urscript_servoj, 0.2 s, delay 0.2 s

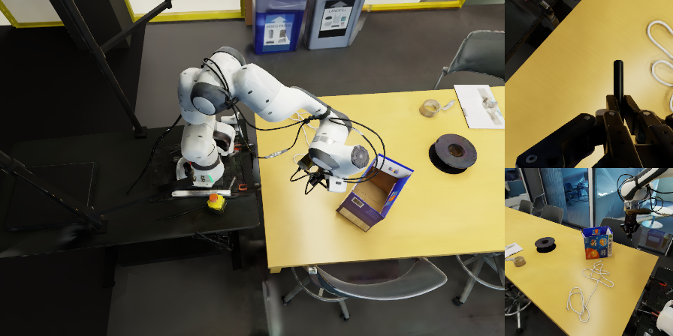R joints -9 5 -16 -123 11 109 18, 437 -163 279, -22 28 -94, 76 65 2, 9. Camera 148 -702 1449, 4 45 -89, 100 -8 0
servoj([-0.1591, 0.0903, -0.2860, -2.1398, 0.1892, 1.9109, 0.3160])
rq_move(228)

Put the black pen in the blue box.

servoj([-0.1640, 0.3926, -0.2588, -1.7126, 0.4284, 1.8784, 0.6853])
rq_move(255)
